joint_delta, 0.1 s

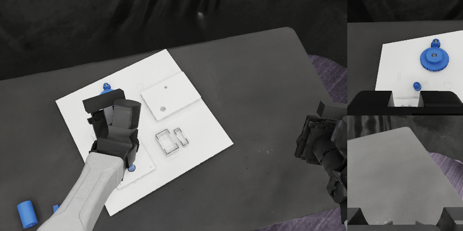R joints -23 64 46 -22 2 1, 286 -377 130, 69 -33 -65, -43 -90 1, 37. L joints -28 124 88 -16 -39 -21, 489 95 38, 73 32 -61, 22 -95 -23, 6. Camera 159 -2 780, 40 -13 -91, -29 -96 1

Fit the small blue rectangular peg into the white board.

R500500500500500500501 L505489479517514497494
